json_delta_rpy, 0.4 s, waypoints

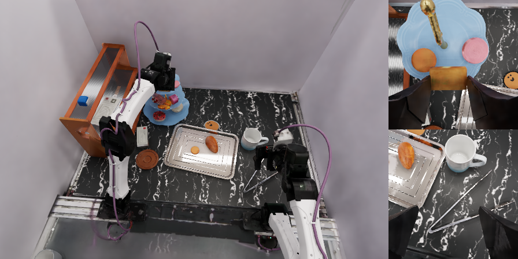R 215 -271 207, 83 18 -53, 22 -98 0, 91. L 524 184 244, 74 5 -67, 5 -100 -2, 56. Camera -198 8 973, 56 2 -83, 7 -100 2

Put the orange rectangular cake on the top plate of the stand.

{"left": {"position": {"x": 10.7, "y": -3.0, "z": -10.6}, "rotation": {"roll": -0.8, "pitch": -0.7, "yaw": -2.4}, "grip": 0.76}}
